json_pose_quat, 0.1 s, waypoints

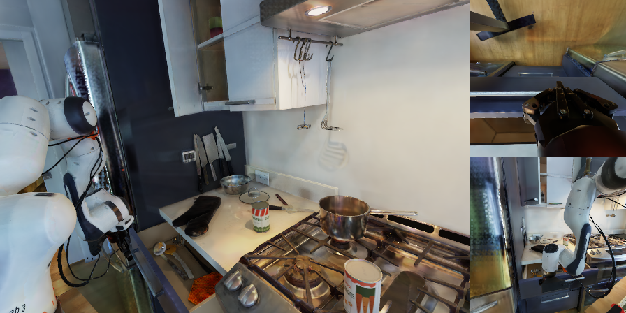R 361 382 -87, 20 -5 -98, 25 97 1, 0. Camera -8 -572 552, 75 62 -24, 62 -78 -8
{"arm": {"position": [0.361, 0.382, -0.087], "rotation": [0.103, 0.125, 0.987, -0.010], "gripper": 0.000}}

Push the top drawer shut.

{"arm": {"position": [0.402, 0.371, -0.089], "rotation": [0.113, 0.125, 0.986, -0.016]}}
